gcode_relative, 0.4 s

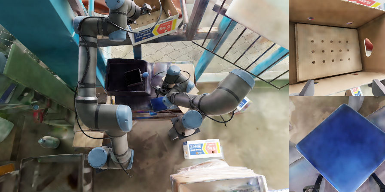R 243 -223 619, -25 32 -91, 79 62 0, 70. L 580 -203 1138, 26 -49 -84, -7 -87 49, 87. Camera -101 50 2031, 28 -11 -95, -36 -93 0

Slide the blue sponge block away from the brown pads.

T1 G91 G1 X-3.1 Y2.6 Z-0.5 A0.4 B0.1 C1.2 S70.2
T2 G91 G1 X0.0 Y0.0 Z0.0 A0.0 B0.0 C0.0 S87.2
